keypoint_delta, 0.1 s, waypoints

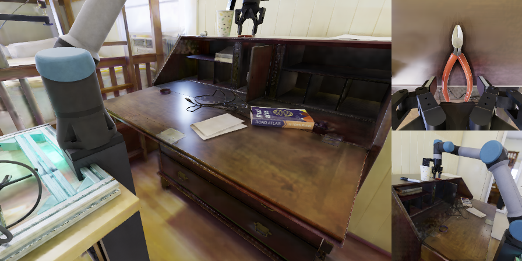R 234 14 987, -6 100 -7, 74 0 -68, 63. Camera 285, 0 47 88, 100 0 0

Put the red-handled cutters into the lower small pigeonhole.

R425529418615446631621446625
